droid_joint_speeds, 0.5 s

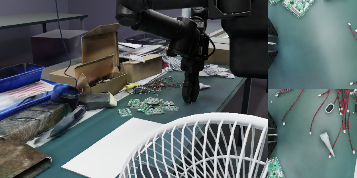R joints -78 -78 104 -121 -134 42 -54, 286 -301 15, 0 0 -100, 15 -99 0, 23. L joints 91 161 56 -134 155 -17 69, 185 -20 15, 0 0 -100, -29 -96 0, 26. Camera -206 1145 460, 46 -83 -32, -87 -49 0

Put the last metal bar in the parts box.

[0.00, 0.00, 0.00, 0.00, 0.01, 0.00, 0.00, 0.80, 0.00, 0.00, 0.01, 0.01, 0.01, 0.01, 0.00, 0.75]
